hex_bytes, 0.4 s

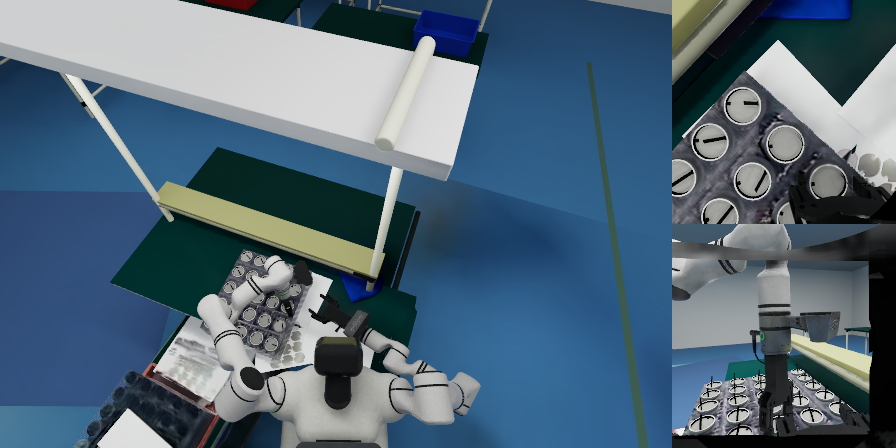R -51 1211 445, -80 18 58, 59 0 81, 61. L -171 1293 468, 0 100 0, 39 0 -92, 61. Camera 1387, 1 84 55, 100 -1 0

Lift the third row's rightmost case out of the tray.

8008008008008008000007F77F58148017F97F3666
